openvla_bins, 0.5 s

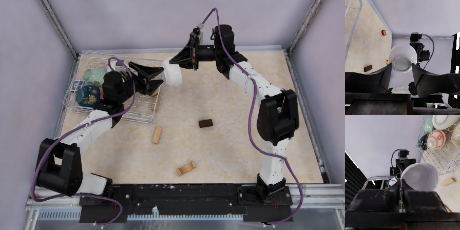R 2 -194 839, -99 -3 15, 12 48 87, 5. L -50 -147 867, 64 -61 46, 6 -55 -83, 58. Camera 957, -3 -48 -88

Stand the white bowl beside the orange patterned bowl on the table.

128 128 128 128 127 128 0 128 129 128 128 129 128 221
